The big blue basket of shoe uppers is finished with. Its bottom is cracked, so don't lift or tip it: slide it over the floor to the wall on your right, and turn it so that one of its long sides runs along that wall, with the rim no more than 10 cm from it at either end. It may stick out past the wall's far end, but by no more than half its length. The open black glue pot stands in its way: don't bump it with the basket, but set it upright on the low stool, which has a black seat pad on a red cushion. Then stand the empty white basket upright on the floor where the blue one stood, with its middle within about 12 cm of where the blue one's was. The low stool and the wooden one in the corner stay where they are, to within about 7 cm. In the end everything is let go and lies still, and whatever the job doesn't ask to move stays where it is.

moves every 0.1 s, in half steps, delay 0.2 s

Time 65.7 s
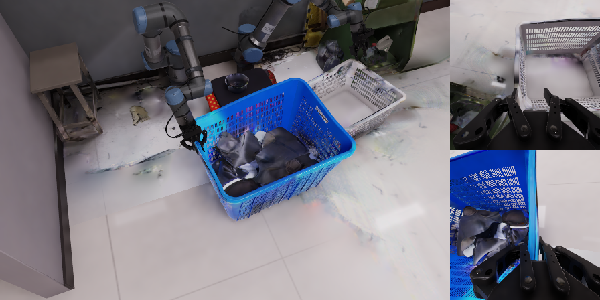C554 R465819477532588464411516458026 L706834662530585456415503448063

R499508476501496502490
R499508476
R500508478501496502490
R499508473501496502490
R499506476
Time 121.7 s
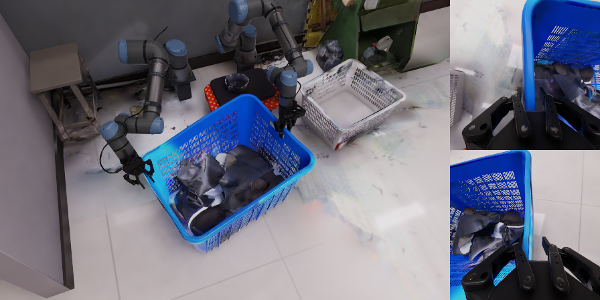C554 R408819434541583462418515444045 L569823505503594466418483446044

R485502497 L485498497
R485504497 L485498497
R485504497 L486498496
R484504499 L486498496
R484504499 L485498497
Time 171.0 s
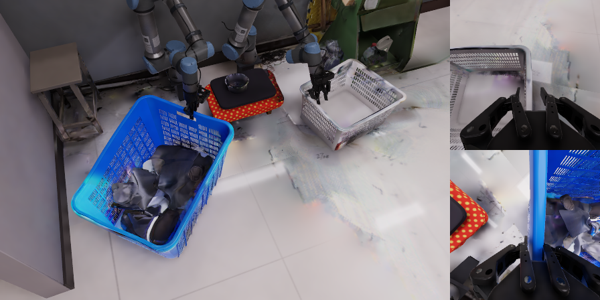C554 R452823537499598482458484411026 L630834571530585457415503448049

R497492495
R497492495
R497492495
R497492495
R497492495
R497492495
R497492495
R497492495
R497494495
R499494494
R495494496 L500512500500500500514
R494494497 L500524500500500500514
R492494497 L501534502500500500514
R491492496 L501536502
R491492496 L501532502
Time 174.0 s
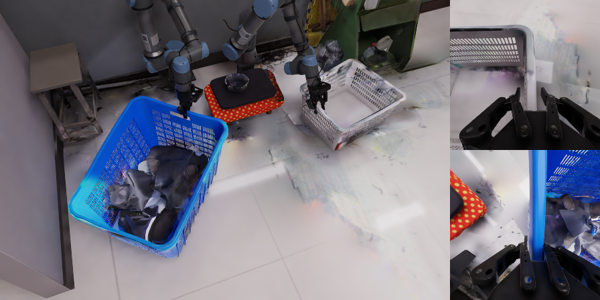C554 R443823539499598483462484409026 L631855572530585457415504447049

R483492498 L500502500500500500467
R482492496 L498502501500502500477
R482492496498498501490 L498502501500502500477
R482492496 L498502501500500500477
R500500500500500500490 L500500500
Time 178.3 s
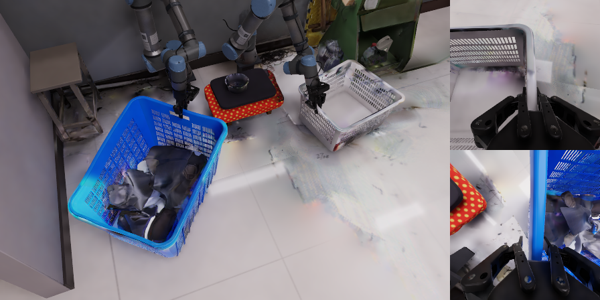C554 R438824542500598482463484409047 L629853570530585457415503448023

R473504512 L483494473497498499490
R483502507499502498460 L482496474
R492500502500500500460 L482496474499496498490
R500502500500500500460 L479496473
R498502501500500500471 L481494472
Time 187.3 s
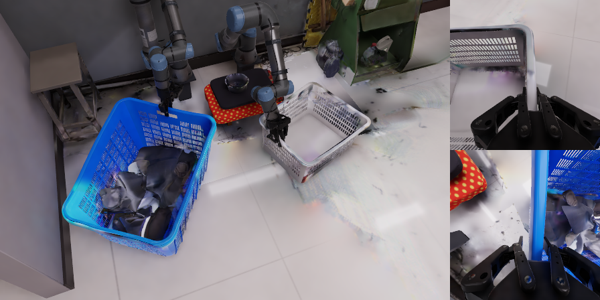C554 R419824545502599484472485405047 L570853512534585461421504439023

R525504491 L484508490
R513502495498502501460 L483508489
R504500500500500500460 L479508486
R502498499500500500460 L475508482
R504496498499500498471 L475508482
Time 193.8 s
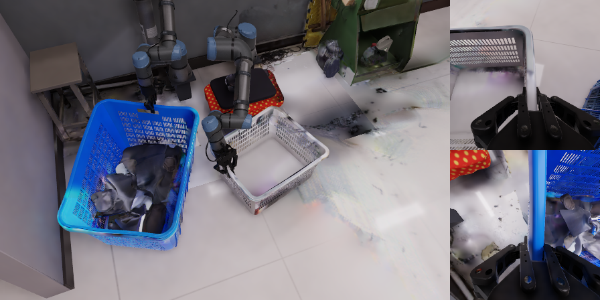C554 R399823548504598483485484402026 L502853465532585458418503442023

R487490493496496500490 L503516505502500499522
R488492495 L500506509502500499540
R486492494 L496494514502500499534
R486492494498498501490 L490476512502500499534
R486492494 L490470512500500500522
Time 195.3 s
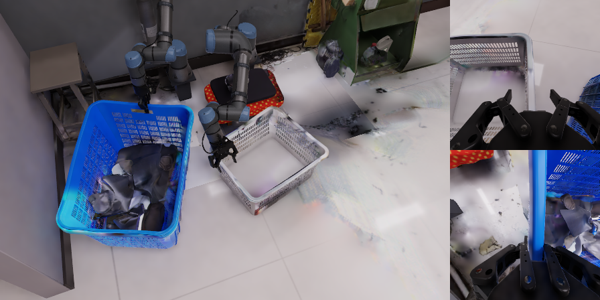C554 R391823549505599484490484402026 L498843470532585459418503443087

R494490492 L497488506
R495492491496498500490 L497488506
R495492491 L496490505
R495492491 L497490506
R496492493 L498492505
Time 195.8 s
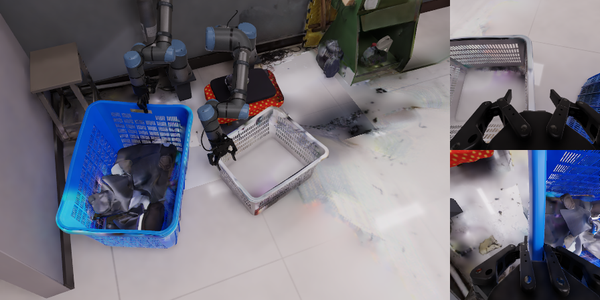C554 R389823550505599484490484402026 L497840471532585459418503443087

R496492493 L498492505
R496492493 L497494504
R498492492 L499496503
R498492492 L499496503
R501492493 L499494503
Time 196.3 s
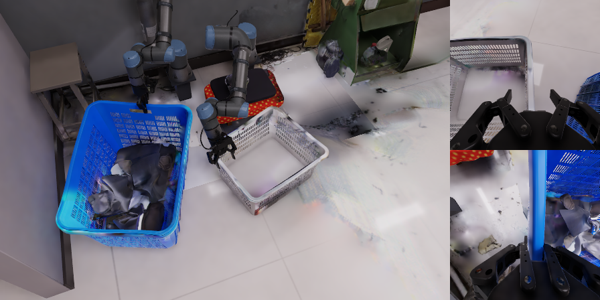C554 R389823549505598483491484402026 L497838471532585459418503443087

R501492493 L499494503
R501492493 L499496503
R500492491 L499496503
R500492491 L499494503
R498492492 L499496503
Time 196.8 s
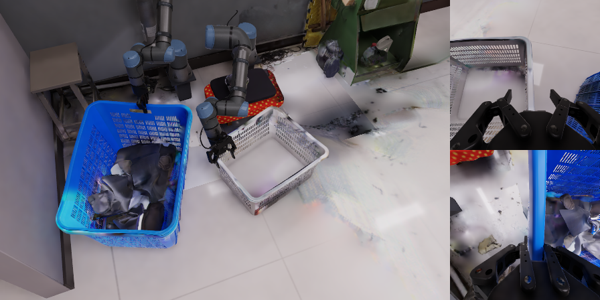C554 R389823550505598483491484402026 L496837472532585459418503443087

R501492493 L499496503
R500492491 L498496505
R500492491 L498494505
R500490491 L500494504
R501490493 L501496502
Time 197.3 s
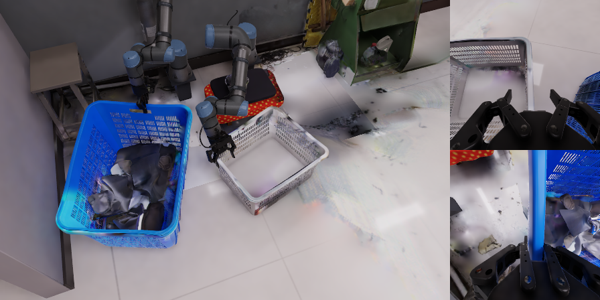C554 R388823550505598483491484402026 L496836472532585459418503443087

R501492493
R501492493
R501492493
R501492493
R501492493
R501492493
R501492493
R501492493
R500492491
R500492491
R501492493
R501492493
R498492492
R498490492
R496490493
R494490492
R490492494497498499490
R489492492
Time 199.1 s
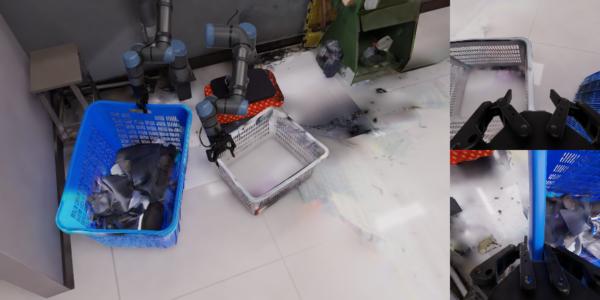C554 R388823550505598483491484402026 L496836473532585459418503443087

R487492493
R486490491496498502490
R485490492
R485490492496496502490
R485490492
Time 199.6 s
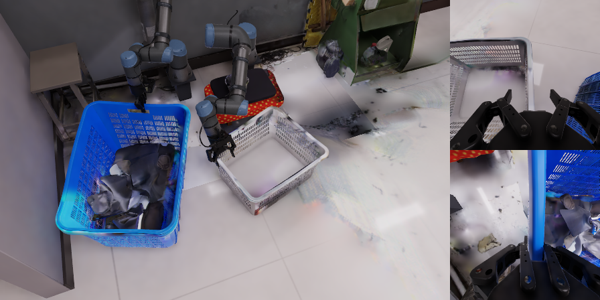C554 R386823550506598483492484402026 L496836473532585459418503443087

R485490492
R485492492497498499490
R485492492
R486490491
R486490491497498499490
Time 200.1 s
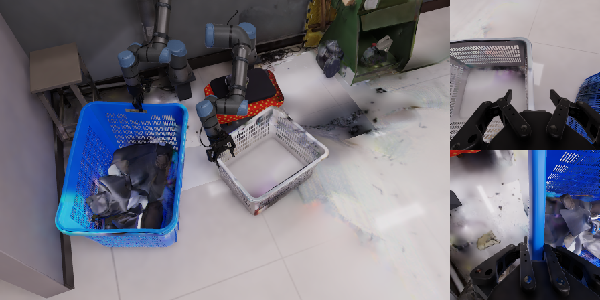C554 R383823550505598483494484402026 L496836473532585459418503443087

R485490492
R485492492496496502490
R485490492
R484490490
R484490490497498499490
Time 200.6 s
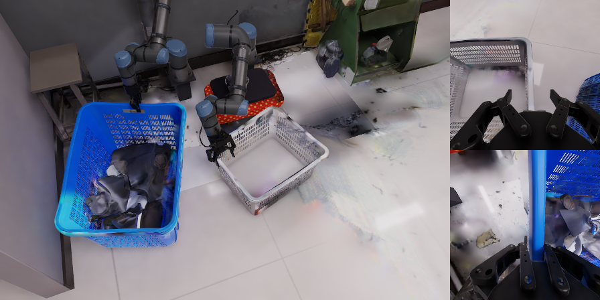C554 R379823550506598484496484401026 L496836473532585459418503443087

R485492490
R486492491
R486492491497498499490
R485490492
R484490490496496502490
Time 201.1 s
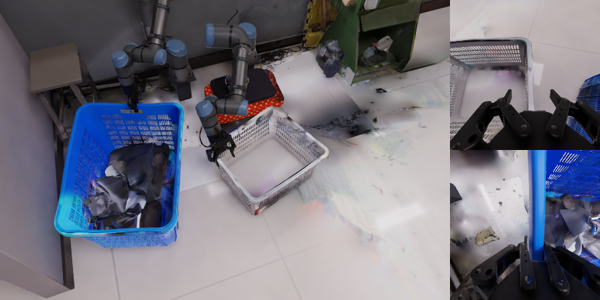C554 R376823550507598484498484401026 L496836473532585459418503443087

R485490492
R484490490
R484490490497498499490
R484490490
R486490491
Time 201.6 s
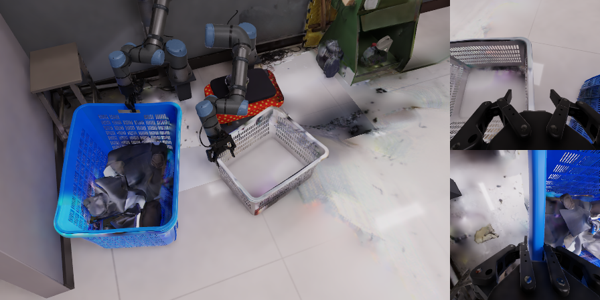C554 R373823550506598484500484401026 L496836473532585459418503443087

R486492491496498502490
R486492491
R484490490496496502490
R484490490
R484490490
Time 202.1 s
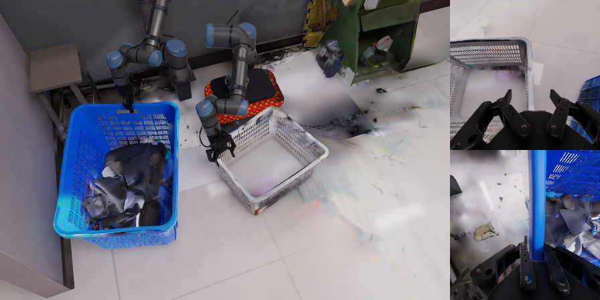C554 R370823550507598484502484401026 L496836473532585459418503443087

R486492491497498499490
R485490490
R485490490
R484490490496498500490
R484492490
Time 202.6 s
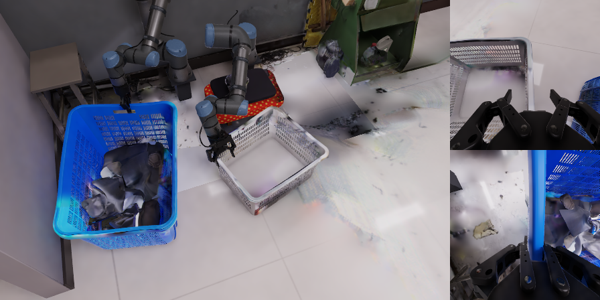C554 R366823550508598484503484401026 L496836473532585459418503443087

R484490490496496502490
R485490490
R485490490
R484492490497498499490
R484490490
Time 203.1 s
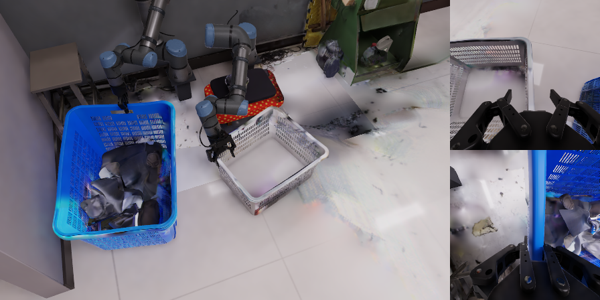C554 R363822549508598484505484402026 L496836473532585459418503443087

R485490490497496499490
R485492490
R485492490
R485492490496498502490
R485490490
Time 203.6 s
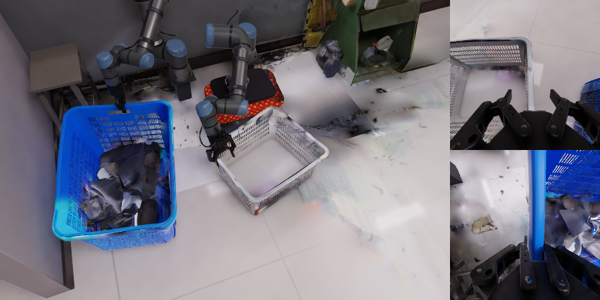C554 R360822549508598484507484402026 L496836473532585459418503443087

R484490490496496502490
R484490490
R484490490
R485490490497498499490
R485490490
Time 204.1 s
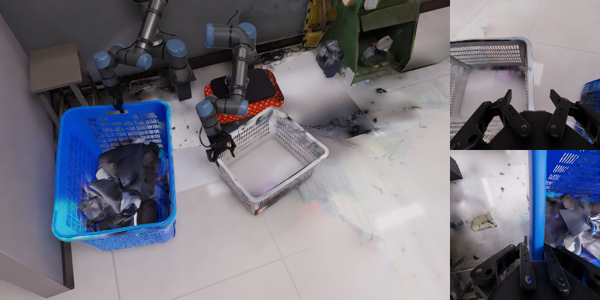C554 R357822549508598484509484402026 L496836473532585459418503443087

R485492490
R485492490498498501490
R485492488
R485490488496496502490
R485492490
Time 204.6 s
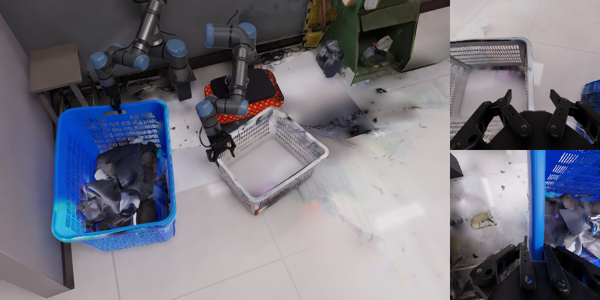C554 R354822548509598485511484402026 L496836473532585459418503443087

R485490490
R485490490497498499490
R485490488
R490490489
R490492489496498502490
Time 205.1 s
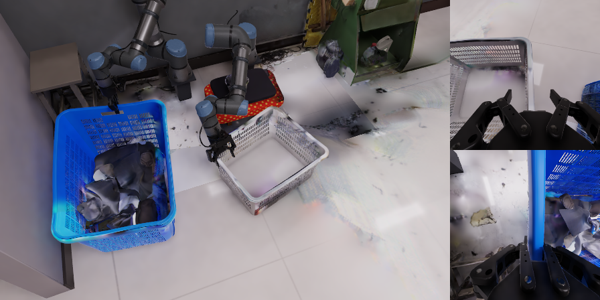C554 R351822548509598485513484402026 L496836473532585459418503443087

R493490490
R490490489
R493490490
R491492491
R493492490497498499490
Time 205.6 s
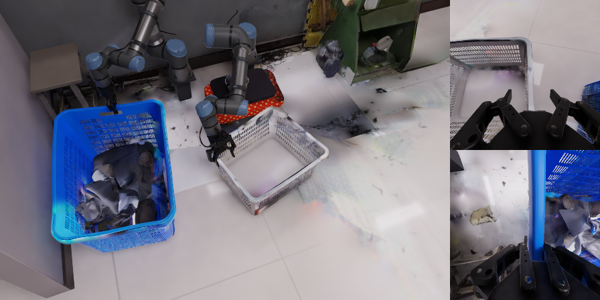C554 R349822547509598485514484402026 L496836473532585459418503443087

R491490491
R493490490
R495492491
R494492489
R494492489
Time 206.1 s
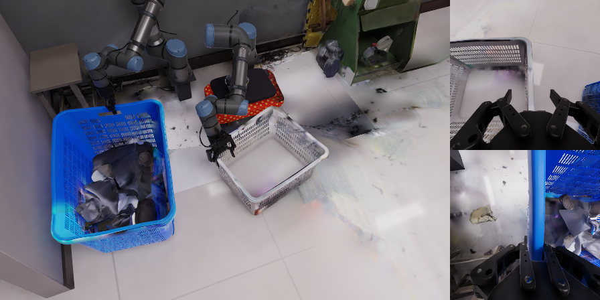C554 R348822547510598485515484402026 L496836473532585459418503443087

R493492490496498502490
R493490490
R493490490
R494490492
R495492491
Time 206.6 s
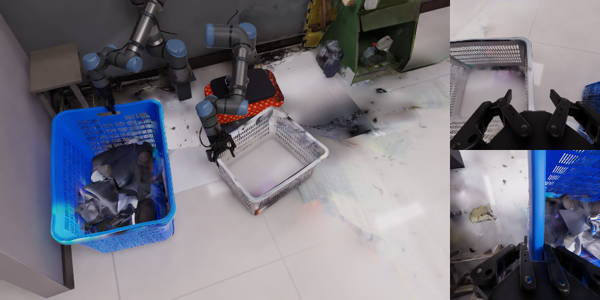C554 R346822547510598485515484403026 L496836473532585459418503443087

R494492492
R493492490
R496492493
R499494494
R499494494
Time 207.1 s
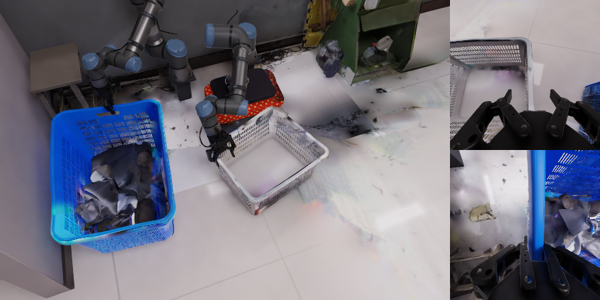C554 R345822547510598485515483403027 L496836473532585459418503443087

R499494494
R499494494
R500494496
R500494496
R500494496
R499494494
R499494494
R500494496
R500496496
R500496496
R500496496
R500496496
R500496496
R500496496
R500496496
R500496496
R500496496
R500496496
R500496496
R498496496
R495498496500498500490
R494498497
R491498496
R491498496498498501490
R487498493
R486498494498496501490
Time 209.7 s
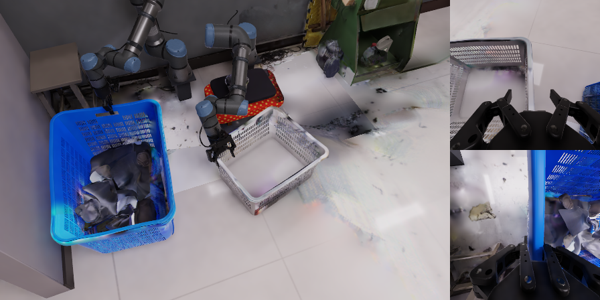C554 R344822546510598485516483403027 L496836473532585459418503443087

R485496492
R486496494
R486496494500498500490
R486498494
R487498493499496498490
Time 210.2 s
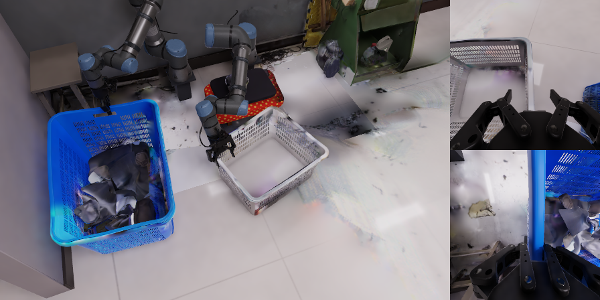C554 R341822545510598485518483403027 L496836473532585459418503443087

R487498493
R487496493
R487496493498498501490
R487498493
R485498492498496501490
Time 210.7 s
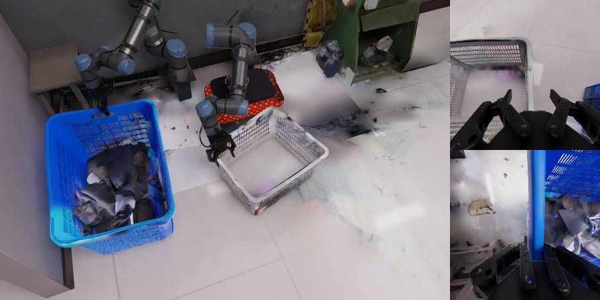C554 R338821545511598485520483404027 L496836473532585459418503443087

R485496492
R485496492
R487496493500498500490
R486498494
R487498493500496500490
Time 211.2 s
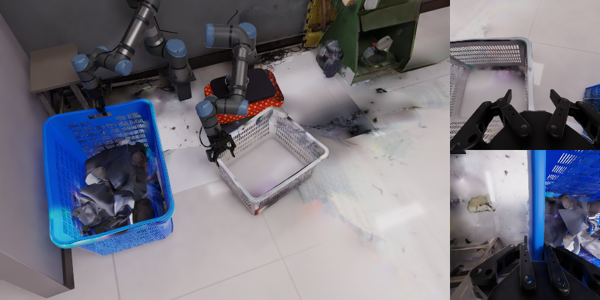C554 R335821544511598485522483404027 L496836473532585459418503443087

R487498493
R487496493
R487498493500498500490
R490498494
R492498493
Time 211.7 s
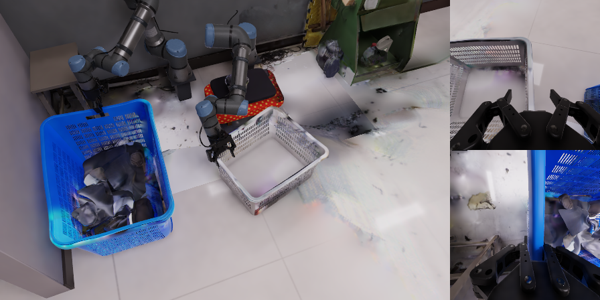C554 R332821543511598485524483404027 L496836473532585459418503443087

R496498497
R496500497
R499502498
R498504501
R498506501
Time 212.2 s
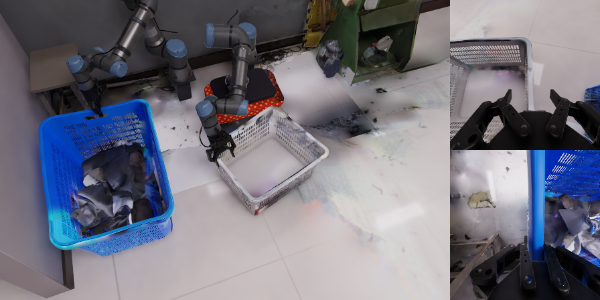C554 R330821542511598486524483404027 L496836473532585459418503443087

R499506503
R501506502
R501506502
R501506502
R500504500
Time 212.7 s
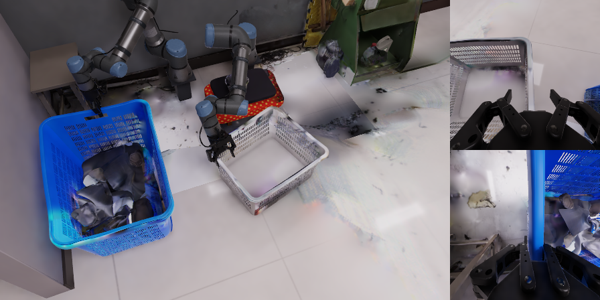C554 R330823543511598485524483404026 L496836473532585459418503443087

R500502500498498501538
R502502499498498501538
R502500499498498501538
R503500501500500500528
R504502503502500499516
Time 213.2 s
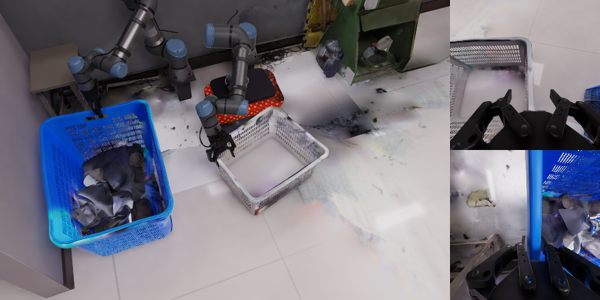C554 R330823543511598485525483405036 L496836473532585459418503443087

hold
hold
hold
hold
hold
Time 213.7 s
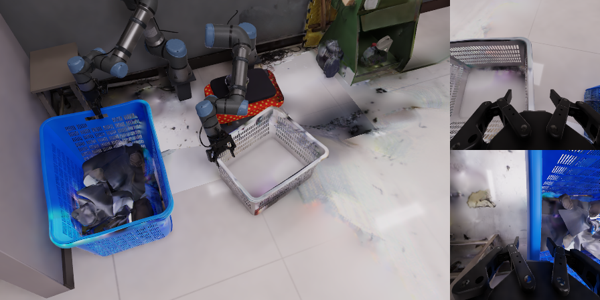C554 R330823543511598485525483405064 L496836473532585459418503443087

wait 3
R498488501500500500524
R497476504500500500524
R497466506500500500523
R497466508500500500510
R497466508
R497466506
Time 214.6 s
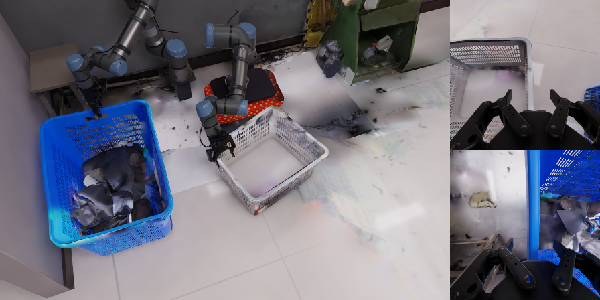C554 R330820544511598485525483405088 L496836473532585459418503443087

R497466506
R498472505
R498472505
R497470506
R497466506
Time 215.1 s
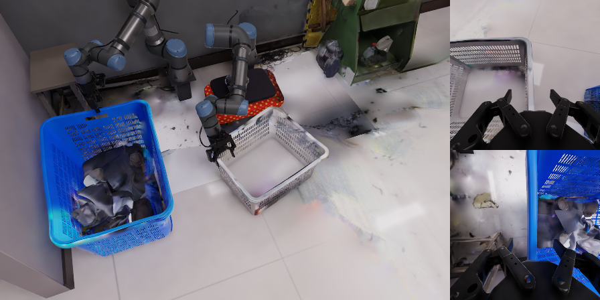C554 R330813545511598486525483405088 L496836473532585459418503443087

R497466508
R497466508
R497466508
R497466506
R498472505
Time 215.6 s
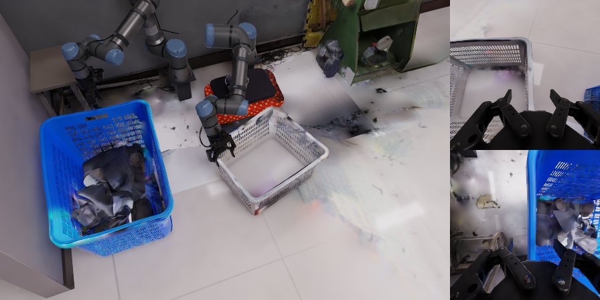C554 R329806546511598486525483405088 L496836473532585459418503443087

R498478505
R500482504
R499488503
R498494501
hold
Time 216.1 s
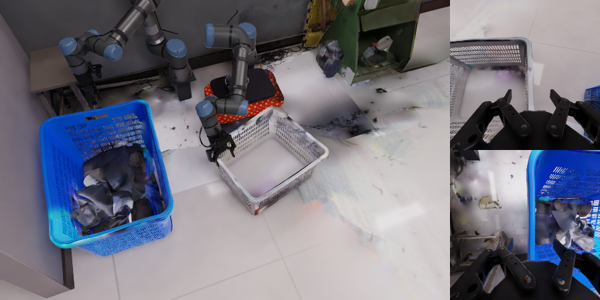C554 R329800547511598485525483405088 L496836473532585459418503443087

hold
hold
hold
hold
hold
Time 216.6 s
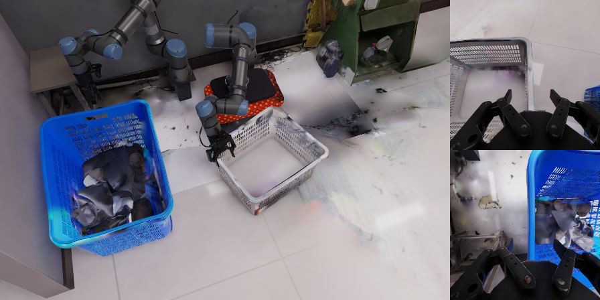C554 R329800547511598485525483405088 L496836473532585459418503443087

hold
hold
hold
hold
hold
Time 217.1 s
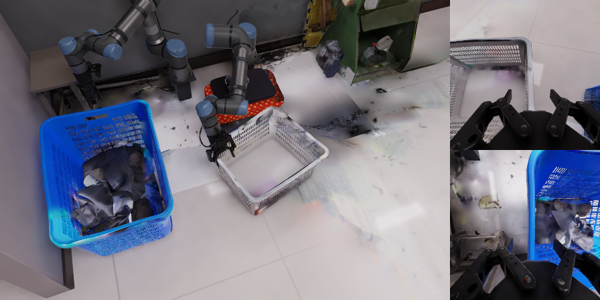C554 R329800547511598485525483405088 L496836473532585459418503443087

hold
hold
hold
hold
hold
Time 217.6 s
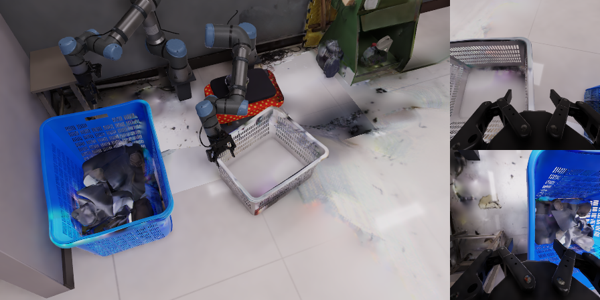C554 R329800547511598485525483405088 L496836473532585459418503443087

done
